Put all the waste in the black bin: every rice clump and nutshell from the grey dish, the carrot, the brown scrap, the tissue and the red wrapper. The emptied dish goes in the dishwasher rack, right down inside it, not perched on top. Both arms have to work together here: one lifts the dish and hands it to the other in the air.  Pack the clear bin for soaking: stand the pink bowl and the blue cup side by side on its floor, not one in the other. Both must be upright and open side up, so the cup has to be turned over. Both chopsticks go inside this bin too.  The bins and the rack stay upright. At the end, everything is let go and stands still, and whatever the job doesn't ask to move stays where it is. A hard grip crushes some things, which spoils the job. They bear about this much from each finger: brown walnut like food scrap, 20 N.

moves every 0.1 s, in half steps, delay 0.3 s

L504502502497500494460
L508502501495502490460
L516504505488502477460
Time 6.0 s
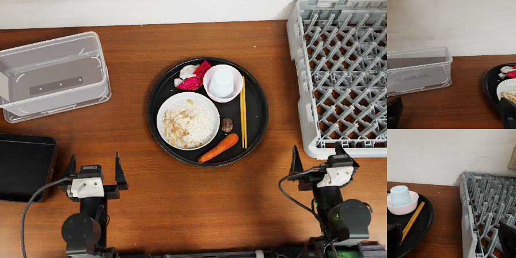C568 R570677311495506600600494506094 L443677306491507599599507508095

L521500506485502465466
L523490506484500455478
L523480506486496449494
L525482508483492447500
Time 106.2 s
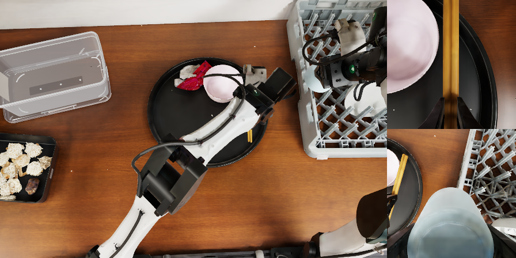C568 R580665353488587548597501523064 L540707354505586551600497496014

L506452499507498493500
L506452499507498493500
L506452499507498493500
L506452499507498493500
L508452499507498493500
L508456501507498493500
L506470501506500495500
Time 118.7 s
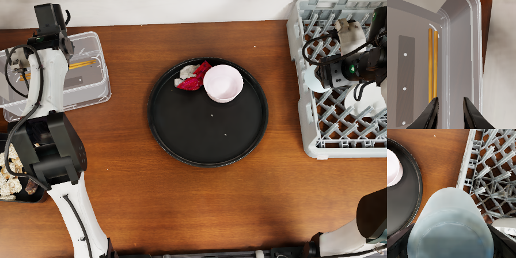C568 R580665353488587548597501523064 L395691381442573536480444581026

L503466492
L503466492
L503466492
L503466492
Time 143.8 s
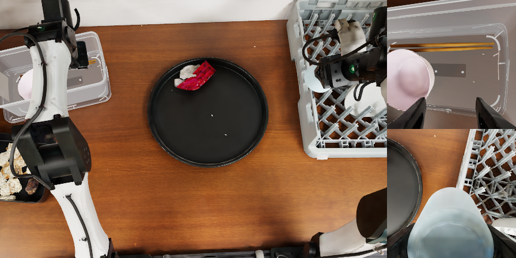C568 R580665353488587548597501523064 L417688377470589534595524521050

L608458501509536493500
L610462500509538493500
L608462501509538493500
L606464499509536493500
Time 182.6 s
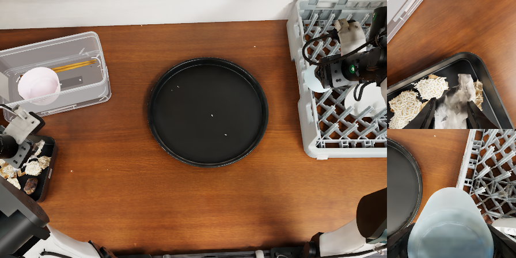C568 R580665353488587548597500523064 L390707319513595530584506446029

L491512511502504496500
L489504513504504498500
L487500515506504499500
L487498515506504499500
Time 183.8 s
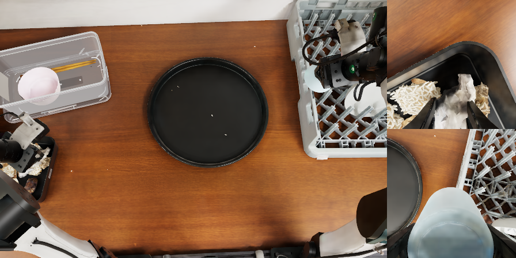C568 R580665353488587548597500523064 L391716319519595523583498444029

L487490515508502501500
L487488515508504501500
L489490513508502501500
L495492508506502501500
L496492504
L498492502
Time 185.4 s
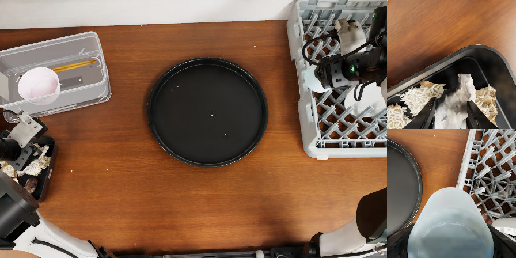C568 R580665353488587548597500523064 L389716321518595526582500443029

L498496500
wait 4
L500496500500500500517
L500496500500500500517
L500498500500500500510
hold
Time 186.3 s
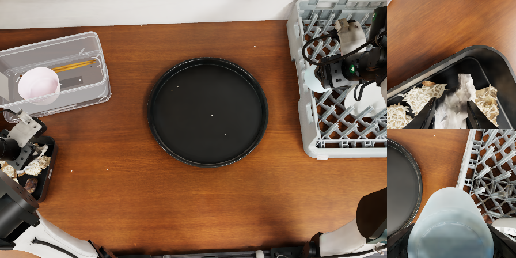C568 R580665353488587548597500523064 L389715321518595527582501443041

hold
hold
L502490498
L500482500502500502500
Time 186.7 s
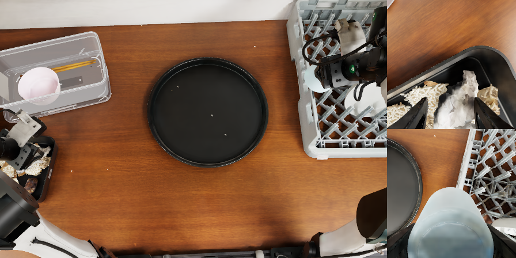C568 R580665353488587548597500523064 L389715321518595527582501443046

L498458502508500505500
L498434502513500509500
R492502501501500506500 L504416504517496511500
R484502499501500512500 L510412505521494510500
R462506499502498526500 L531432507520482500500
R444510497501498540500 L551456504519472486500
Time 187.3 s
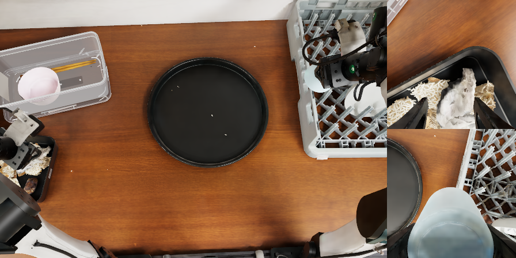C568 R580665353488587548597501523064 L388708321514594531582506443046

R427510490501498552500 L565476508520464474500
R417502489501498558500 L573482514521460466500
R413494488499498560500 L580482515521460460500
R410488486499496562500 L584480517522460456500
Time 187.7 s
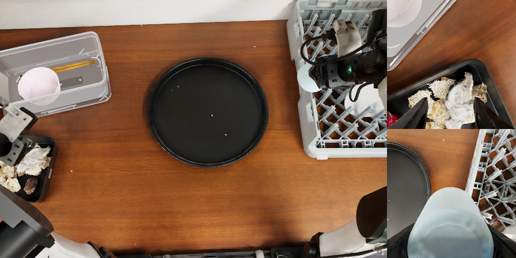C568 R575667354476584548596514524064 L391697322510589544587514453046

R406488484498496564500 L584480515520462454500
R402490480494494565500 L587480512520464450500
R402490478490494565500 L585482513517466446500
R404488478488494565500 L585484511515470442500
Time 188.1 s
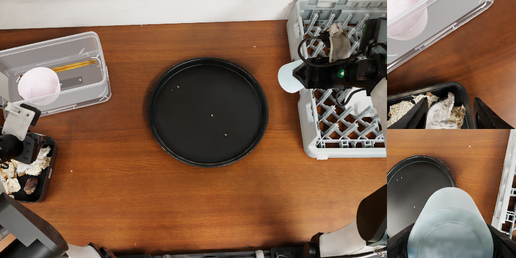C568 R564669355454574550589539524064 L401694325513580558596505472046

R408488476486494565500 L585486511513474439500
R409486474484494566500 L587486508511476437500
R409488470479494564500 L587486508508480435500
R411488468473492565500 L587484506506482435500
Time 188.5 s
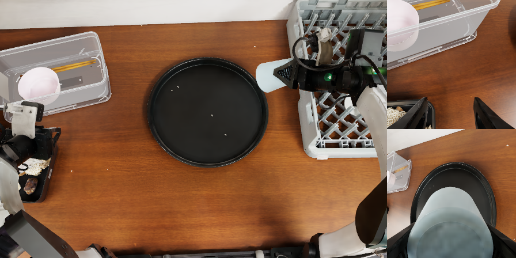C568 R549671355432555548571565526064 L413689328521568571598483487046

R413490467469492563500 L587486506504486433500
R415492467465492563500 L587488504500488432500
R417504467459490562500 L587490504496492430500
R421516467449490561500 L587490503494496430500
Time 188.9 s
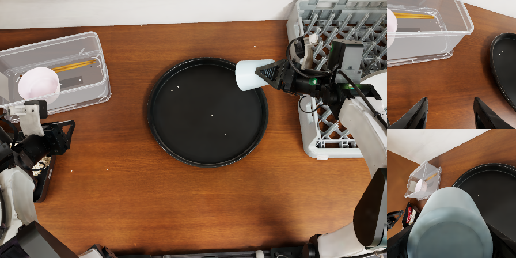C568 R538670356419536546552581527064 L422686330530556577592461492046

R423532471441488557500 L584492501492498430500
R425548474432488554500 L584492501488502431500
R424550481434490548500 L584494499484506431500
R422548485436492544500 L584496501480508431500
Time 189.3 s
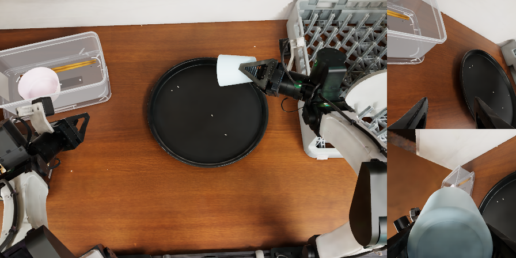C568 R525666354409510540523593529064 L432683333543542580577436493046

R429544492444496531500 L582504501474510432500
R438542499454500520500 L580512501470512432500
R462532507467506511500 L578516501464516435500
R479522510480508506500 L578518501460518435500
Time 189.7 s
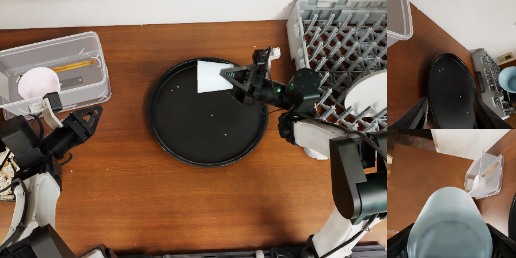C568 R511669350405496531500599512064 L443678336556528578556418489046

R493516513488508503500 L577516503461520439500
R497514510492506501500 L575516504457522442500
R499514508492504501500 L575518504453524444500
R497514508494504501500 L573514508453526446500
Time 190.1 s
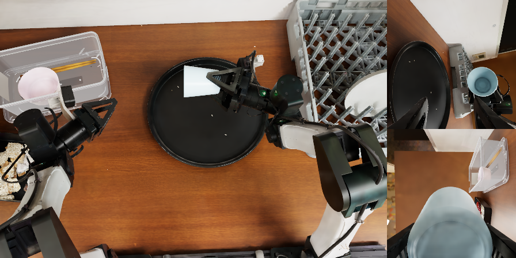C568 R507671349405496532496600501064 L454676339569517570531405492046

R497514508494504501500 L571508514454528452500
R497514508494504501500 L570506520454528458500
R497514508494504501500 L551504514465520471500
R497514508494504501500 L545506512472514480500
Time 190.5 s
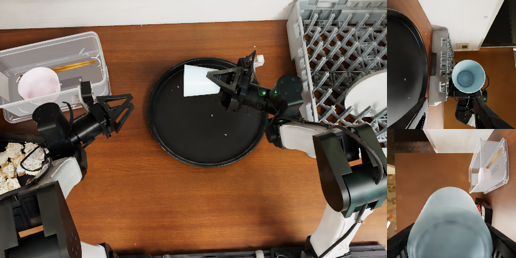C568 R507671350405496532495600500064 L464677341581509558507400506046

R497514508494504501500 L541506512479510486500
R497514506494504501500 L542506516485508489500
R499512506 L536508517487506491500
R498506504 L529510516487504493500
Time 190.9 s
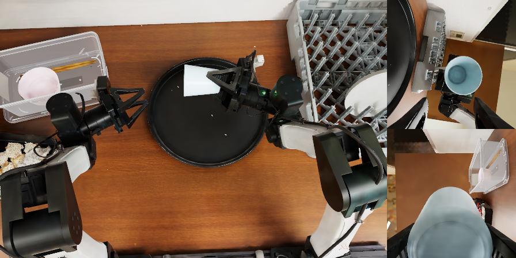C568 R507671350406496533495600499064 L471676344587505549496402517046

R500504502 L525508514490502495500
R498504502 L523508514492500497500
R498504502 L523508516494500499500
R498504502 L524510518
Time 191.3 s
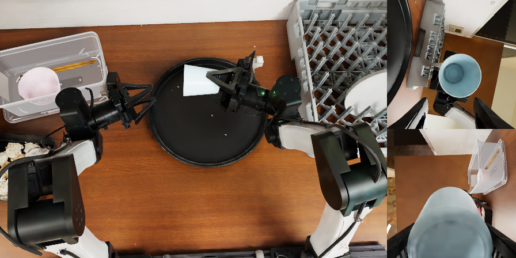C568 R506672350406496534495600498064 L475676345589504545494402521046

R498504500 L519512516494498499500
R498504502 L513514513494496499500
R500504500 L509514511494494499500
L507512511494494501500
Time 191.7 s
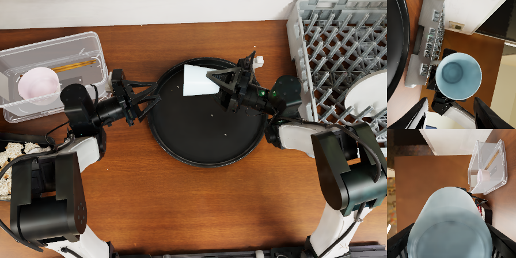C568 R506672350406496534495600498064 L478675346591504542494402521046

L507514509494494501500
L507512509494496501500
L507510509496496500500
L507510509
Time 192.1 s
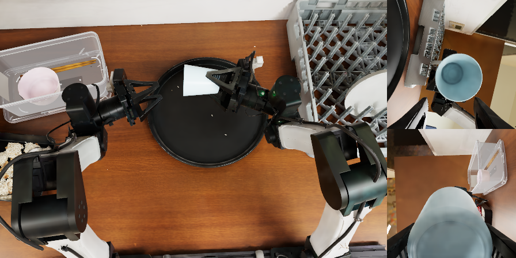C568 R506672350406496534495600497064 L478675347590504542494403522046

L507510507
L509510507
L509510507
L507512507
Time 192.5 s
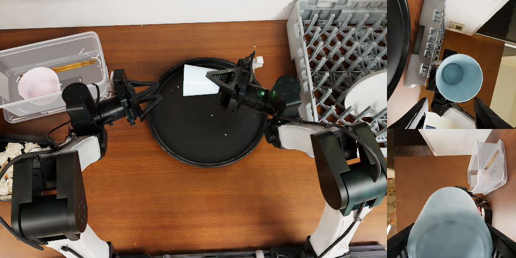C568 R506673350406496534495600497064 L478675347590504542494403523046

L507510507
L509510507
L509510507
L507510507
L507510507
L509510507
L509510507
L507510507
L507510507
L509510507
L509510507
L507510507
L507510507
L509510507
L517514511496496500495
L525518514496496500495
L546526522
L557532527496494500500
L546530524494492499500
L540524523494490499500
L538520521494490499500
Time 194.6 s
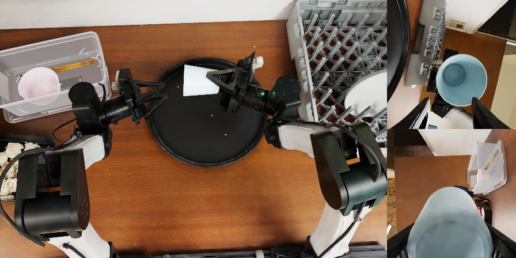C568 R506673350406496534495600497064 L484677348591504541495402521042

L542520520494492499500
L538518517494492499500
L531516515494492499500
L525514514494492501500
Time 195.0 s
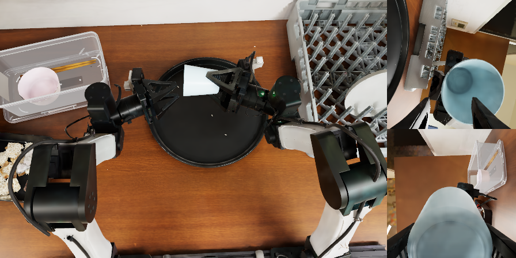C568 R506673350406496534495600497064 L491679349591504541495402521042

L523512514494492501500
L519512512494492501500
L519516510494492499500
L521516510494494499500
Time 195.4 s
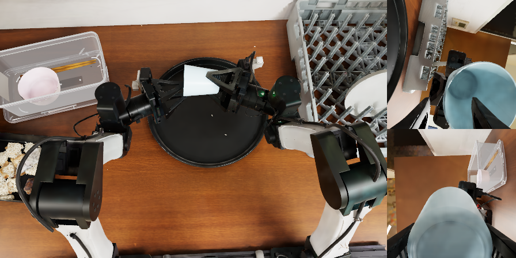C568 R506673350406496534495600497064 L495679350591504541495402521042

L519516508494494499500
L515514509494494501500
L511512509494494501500
L509512509494494501500
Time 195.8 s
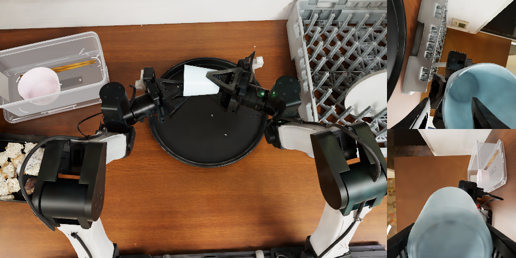C568 R506673350406496534495600497064 L497680350591504542495403522042

L509512509494494499500
L509512507496494498500
L509512507496494500500
L509514507494494501500
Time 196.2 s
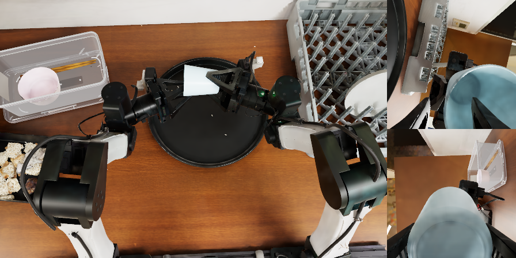C568 R506673350406496534495600497064 L497680350591505542495403522042

L509514507494494501500
L508514505494496501500
L508512505494496501500
L508512505496496498500
